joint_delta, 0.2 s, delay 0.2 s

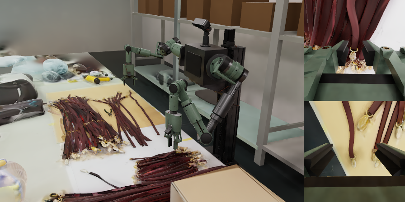R joints 64 -34 -42 -90 70 106 -85, 269 -768 94, 1 1 -100, 97 -23 0, 74. L joints 55 85 -78 -121 -39 144 -79, 344 390 87, 0 0 -100, 40 -92 0, 28. Camera 931 1680 864, -32 -88 -34, -94 34 0

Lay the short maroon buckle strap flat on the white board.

R500500500500500500500501 L530494511501521468513502
